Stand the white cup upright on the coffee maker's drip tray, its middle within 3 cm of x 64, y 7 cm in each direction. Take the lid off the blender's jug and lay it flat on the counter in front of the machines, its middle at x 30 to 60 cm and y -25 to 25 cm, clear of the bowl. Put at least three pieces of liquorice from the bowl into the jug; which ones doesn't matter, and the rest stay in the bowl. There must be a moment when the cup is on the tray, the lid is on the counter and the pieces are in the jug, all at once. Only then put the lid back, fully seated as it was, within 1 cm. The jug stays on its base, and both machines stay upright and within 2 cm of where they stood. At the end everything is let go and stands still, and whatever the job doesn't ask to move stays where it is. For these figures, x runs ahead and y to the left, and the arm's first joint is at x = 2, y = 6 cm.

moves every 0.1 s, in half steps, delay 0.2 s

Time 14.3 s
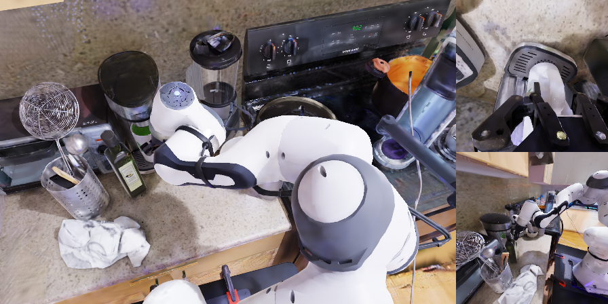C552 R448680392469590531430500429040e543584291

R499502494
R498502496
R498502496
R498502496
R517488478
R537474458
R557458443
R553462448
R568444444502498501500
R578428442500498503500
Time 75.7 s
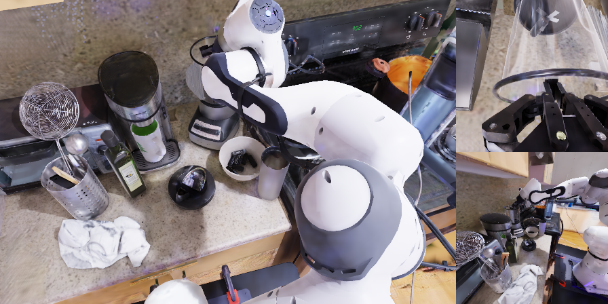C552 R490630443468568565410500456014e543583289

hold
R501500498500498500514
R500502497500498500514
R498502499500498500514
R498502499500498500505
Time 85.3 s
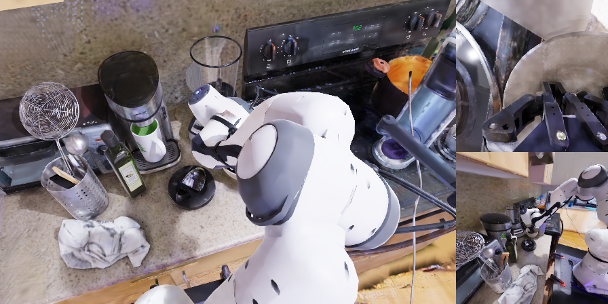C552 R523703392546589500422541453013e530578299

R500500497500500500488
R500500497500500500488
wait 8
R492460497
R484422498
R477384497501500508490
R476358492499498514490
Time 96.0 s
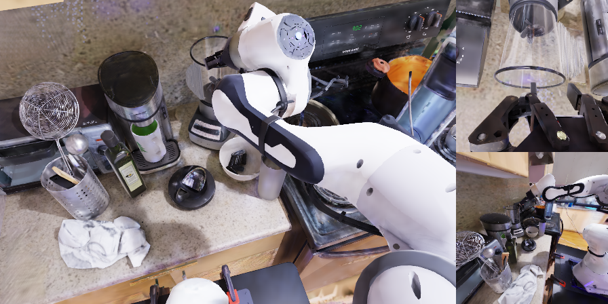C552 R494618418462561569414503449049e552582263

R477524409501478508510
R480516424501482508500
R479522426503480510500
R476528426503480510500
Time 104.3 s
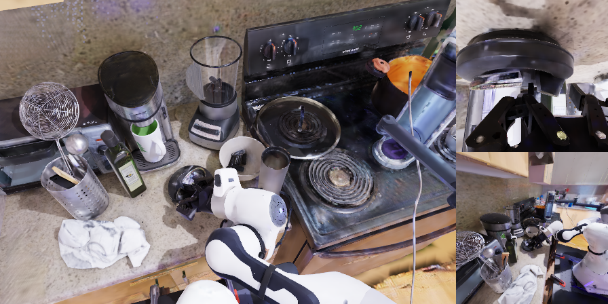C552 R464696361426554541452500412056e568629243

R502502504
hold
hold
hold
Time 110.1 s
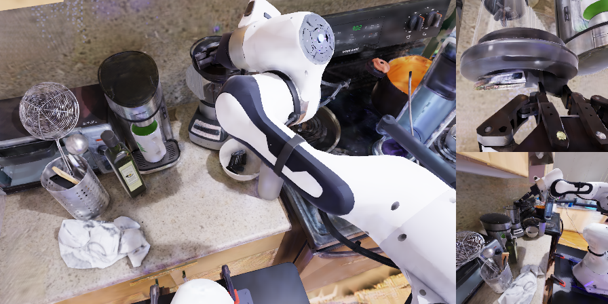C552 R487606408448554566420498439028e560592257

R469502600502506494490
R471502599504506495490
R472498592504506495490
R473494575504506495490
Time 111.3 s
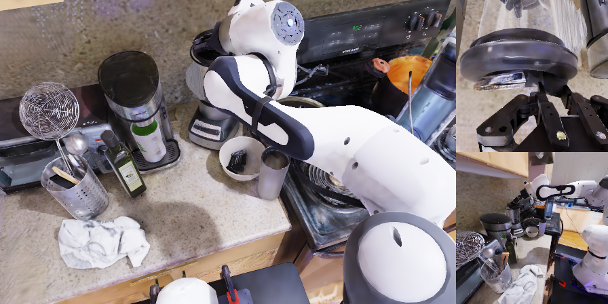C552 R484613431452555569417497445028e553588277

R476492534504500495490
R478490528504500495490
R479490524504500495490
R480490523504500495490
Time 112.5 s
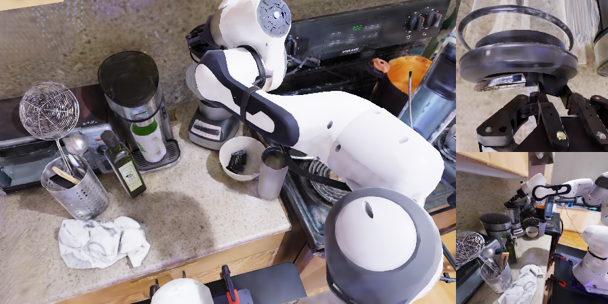C552 R480612436454555570417501445028e549586283

R499504494
R499502494
R499502494
R498500493
R498500493
R498500493
R496500495
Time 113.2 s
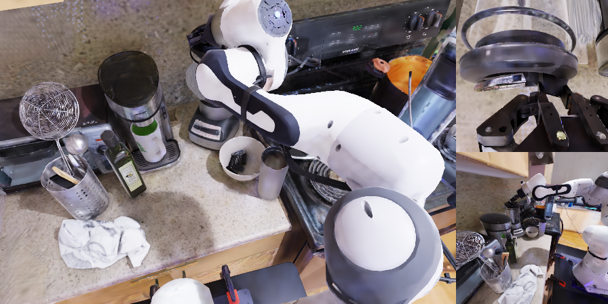C552 R481612437454555570416500445028e549585283

R496500495
R496500495
R496500495
R497498498
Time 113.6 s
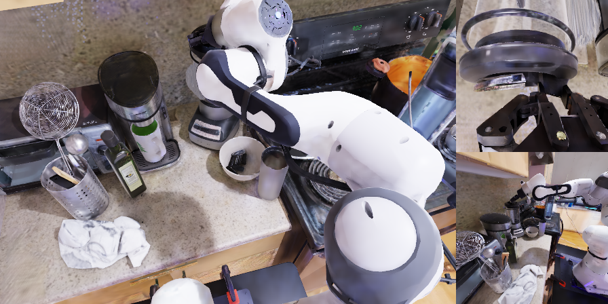C552 R481613436454555570416500445028e549585282

R498498499
R498496499
hold
hold
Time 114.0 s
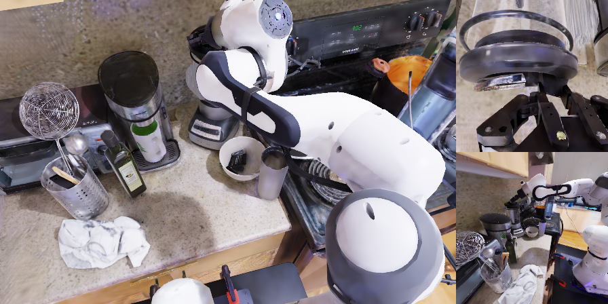C552 R481613436454555570416499445028e549586282

hold
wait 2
R502506501506500502490
R504510501514500508490
R504518501512500507490
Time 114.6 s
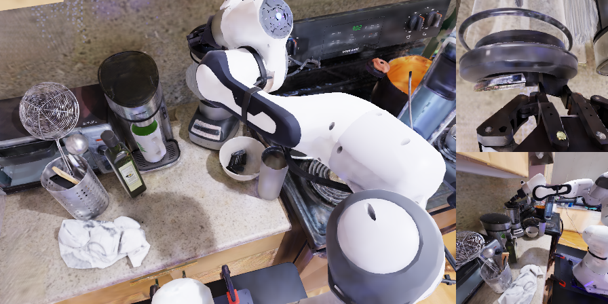C552 R480612436453554570417499445028e549586282

R506530502509500505490
R503532502
R501522506
R499522504
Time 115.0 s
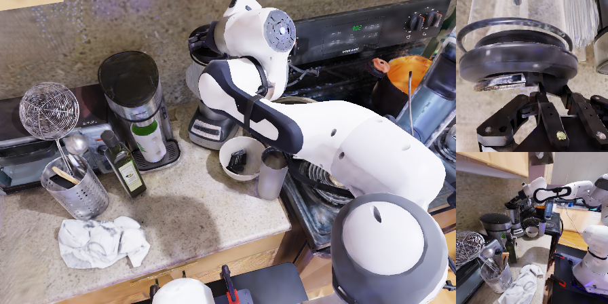C552 R481614435451549572417498445028e551588282

R499524504
R499528504
R498532503
R496528505
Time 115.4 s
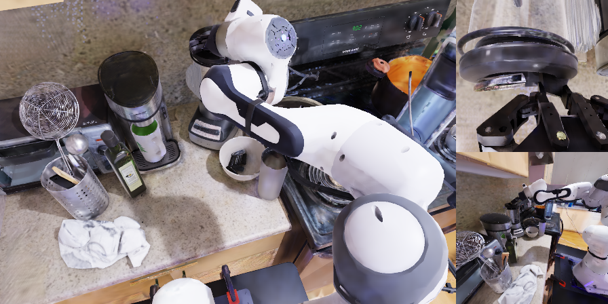C552 R481615435451548572417498445028e551589282

R496526505
R496522505
R496520505
R496518505
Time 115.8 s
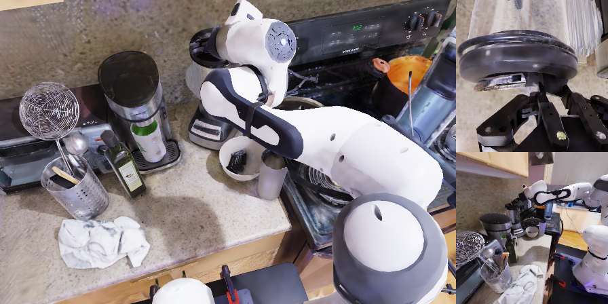C552 R481617435451548573417498445028e551589282

R496518505
R496516505
R499510504
R498508503
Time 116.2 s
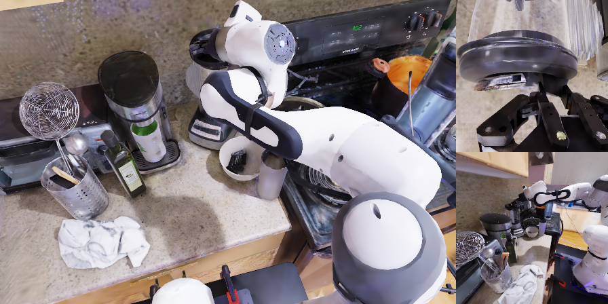C552 R481618436451548573417500444028e551589282

R499506502
R499506502
R499506502
R499506502
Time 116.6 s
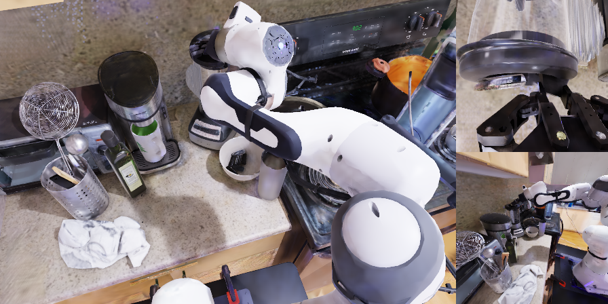C552 R481618436451548573417500444028e551589282

R499506502
R499506502
R499506502497500500526
R499504502497500500526
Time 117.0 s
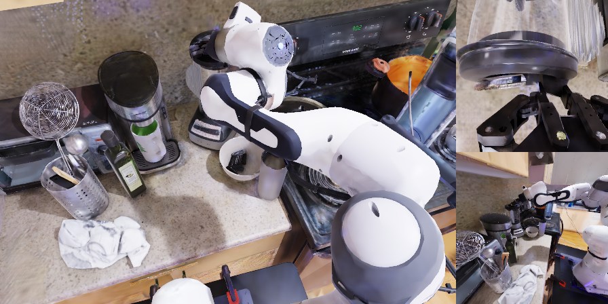C552 R481618436451548573417500445028e551589282

R499504502497500500526
R499500502498500499518
R502500501498500499508
R506498502
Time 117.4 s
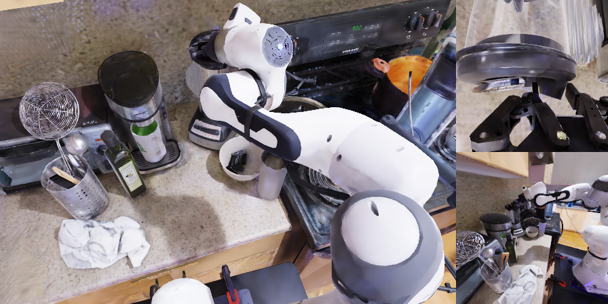C552 R480619436451548573417499445049e551589283

R506498502
R506498502
R506498502
R506498502
R504498501
hold
R515478481
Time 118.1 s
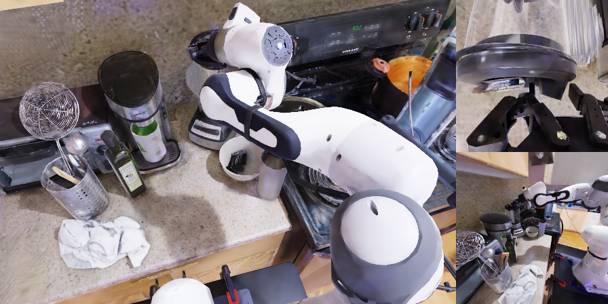C552 R481619436451548573417499445053e551589283

R527458462
R542450439
R547448423
R542458416
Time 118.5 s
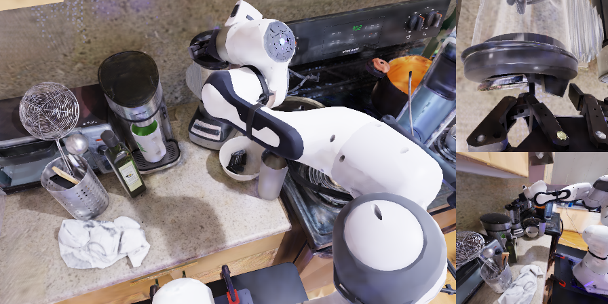C552 R483617435452550572416500445053e552589280

R520474432502496504500
R509482439504494505500
R499486446504492505500
R499486449505492504500
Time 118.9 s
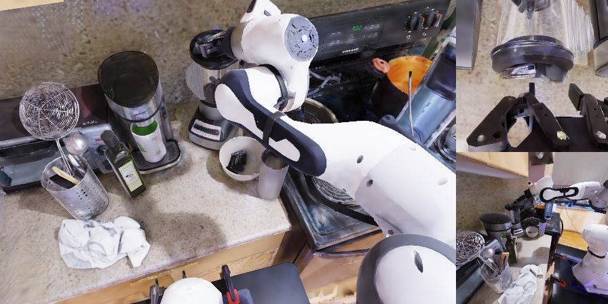C552 R492612427455551574415500448053e556589270

R499484452505492504500
R500484454505492504500
R496486459503492502500
R494488462503492502500
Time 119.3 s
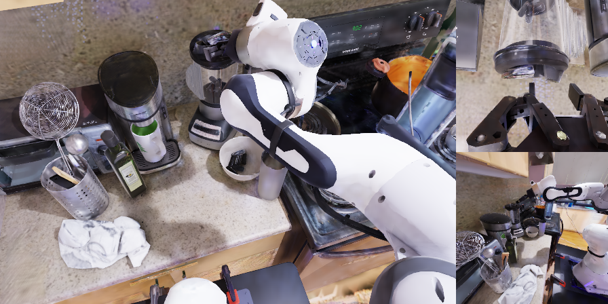C552 R494611422454550574415500448053e557590265

R493488464504492501500
R494488465504492501500
R493490467504492501500
R490490470503494502500
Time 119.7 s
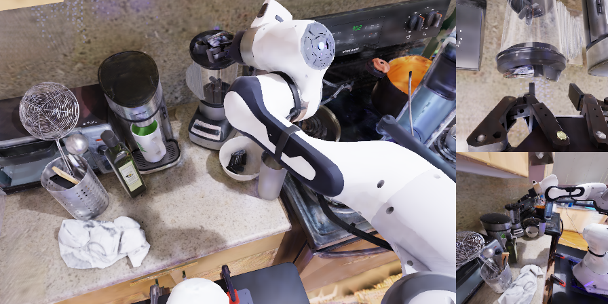C552 R496610419454550573415499447053e558591262

R487492475503494502500
R484492478503492502500
R483494479503492502500
R485492481503492502500
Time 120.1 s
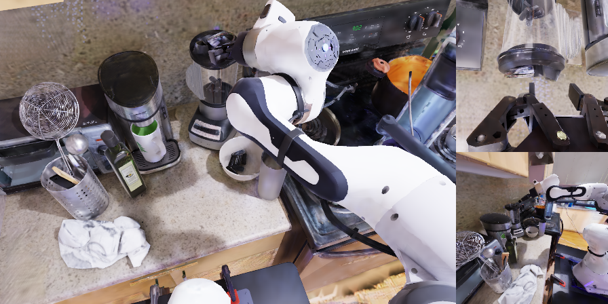C552 R497609418454550573415500447053e559592260

R488494483504494501500
R494496488
R496498495
hold
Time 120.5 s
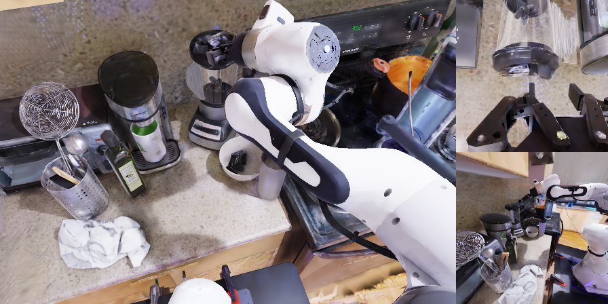C552 R495609416452549572417499445053e559592259

R498498503
R499498504
R499498504
R501498506
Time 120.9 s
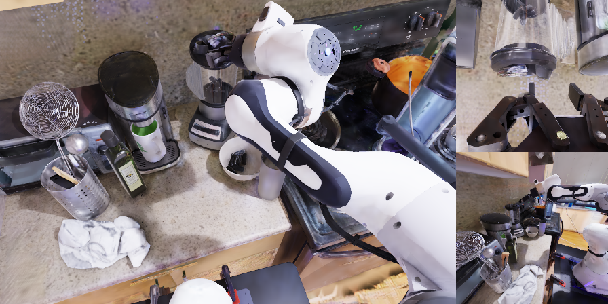C552 R495609415451549572417500444053e560592258

R502500504
R502502504
R500502503
R500502503
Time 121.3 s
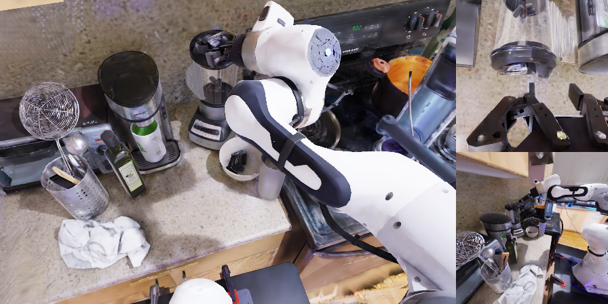C552 R495608415451548573417500444053e560592258

R500502503
R500502503
R500502503
R500502503
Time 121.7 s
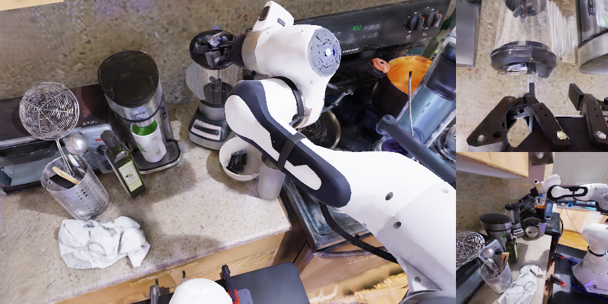C552 R495608415451548573417500444053e560592258

R500502503
hold
hold
hold
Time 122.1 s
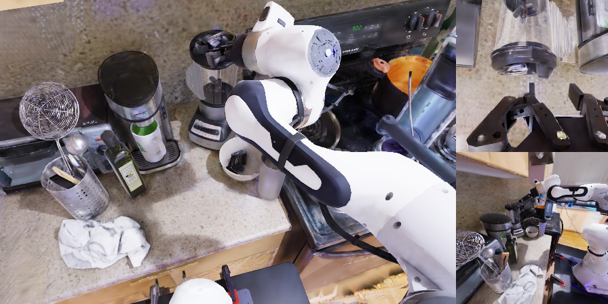C552 R495608415451548573417500444053e560593258

hold
hold
hold
hold
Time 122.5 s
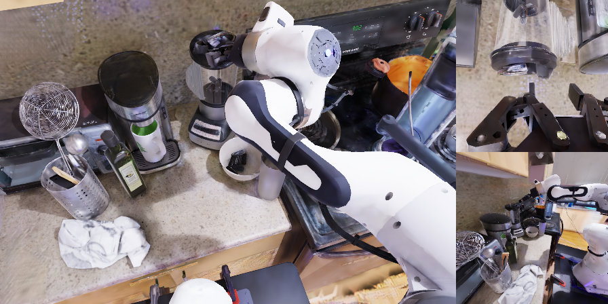C552 R495609415451548573417500444053e560593258

done
